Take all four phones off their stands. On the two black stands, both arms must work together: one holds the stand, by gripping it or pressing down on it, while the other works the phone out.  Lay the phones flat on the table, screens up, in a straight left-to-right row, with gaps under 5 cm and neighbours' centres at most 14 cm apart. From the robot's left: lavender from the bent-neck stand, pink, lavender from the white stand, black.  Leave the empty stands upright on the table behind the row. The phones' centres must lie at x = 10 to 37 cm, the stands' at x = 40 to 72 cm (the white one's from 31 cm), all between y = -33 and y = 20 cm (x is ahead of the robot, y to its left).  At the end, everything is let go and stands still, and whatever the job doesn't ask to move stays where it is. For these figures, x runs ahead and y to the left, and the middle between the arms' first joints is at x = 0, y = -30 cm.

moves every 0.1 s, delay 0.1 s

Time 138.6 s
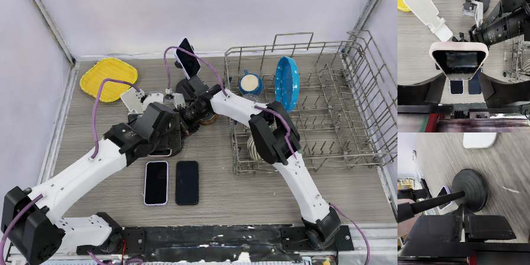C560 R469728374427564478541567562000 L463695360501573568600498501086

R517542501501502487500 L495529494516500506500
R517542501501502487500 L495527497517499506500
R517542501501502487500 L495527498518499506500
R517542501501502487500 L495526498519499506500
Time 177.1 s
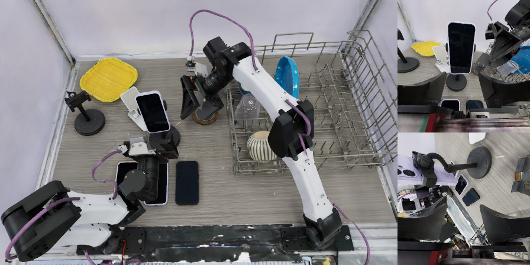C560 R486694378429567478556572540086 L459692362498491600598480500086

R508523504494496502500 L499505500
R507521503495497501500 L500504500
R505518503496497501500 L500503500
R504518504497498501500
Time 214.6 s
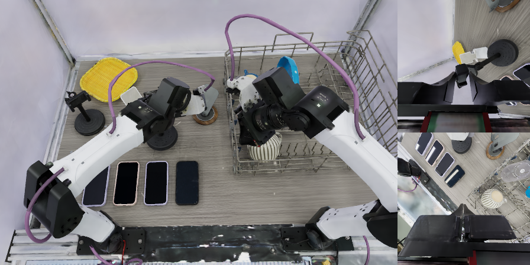C560 R520668343445579527565520573000 L461676384492562578517578440036

L514451535501499498490
L513453542
L508462545
L505471544
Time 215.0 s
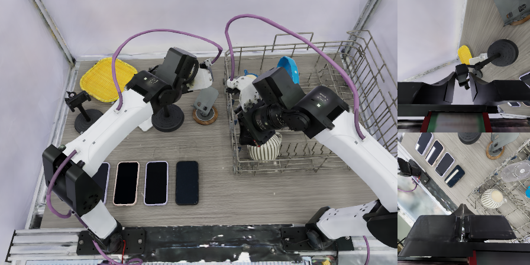C560 R520668343445579527565520573000 L466664396492562578520578441036

L502478536
L501487536501503502490
L501492537502503501490
L502493536504504501490
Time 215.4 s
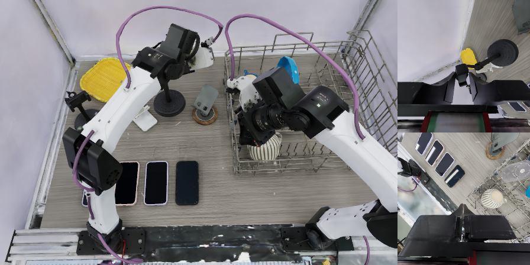C560 R520668343445579527565520573000 L466663409490563577521577439036

L504500535504503500490
L506505533505503500490
L509502531507503498490
L511504528509502497490
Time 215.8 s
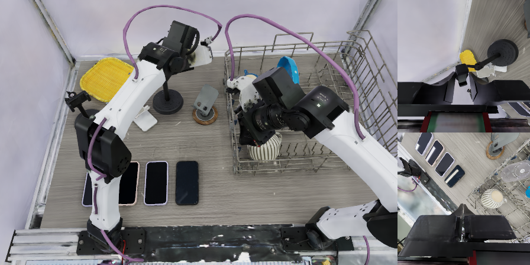C560 R520668343445579527565520573000 L465672418488566574519574436036

L510503524509502497490
L509503520509502497490
L507506516507502498490
L505506513506502499490
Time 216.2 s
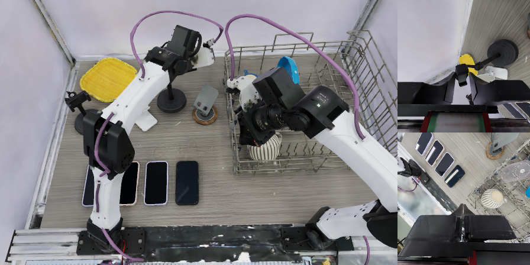C560 R520668343445579527565520573000 L467678423489565575520576438036

L504502511506502499490
L504496511507502499490
L504492510507502498490
L503491510507502498490
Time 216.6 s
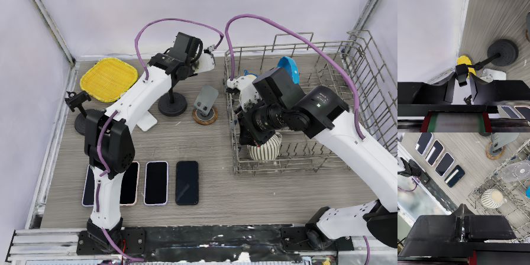C560 R520668343445579527565520573000 L467684424489565575520576438036

L502494508506501499490
L502493506505501499490
L501496503503502499490
L501499502
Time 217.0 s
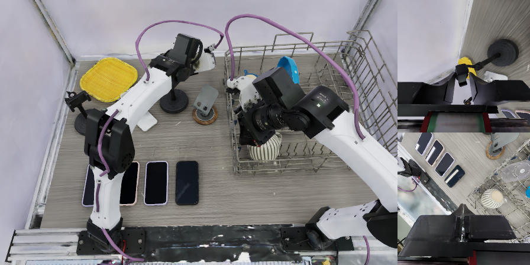C560 R520668343445579527565520573000 L468684426489562578521578441036

hold
L501498500
L500498498
L500498498
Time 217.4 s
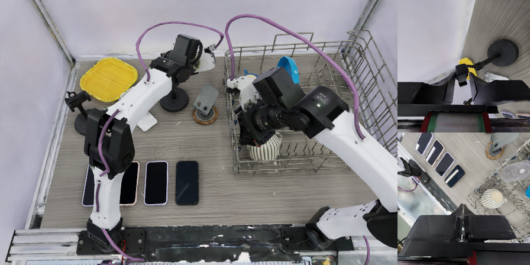C560 R520668343445579527565520573000 L468685427489560579521579442036

L500498498
L500498497
L500498497
L500498498
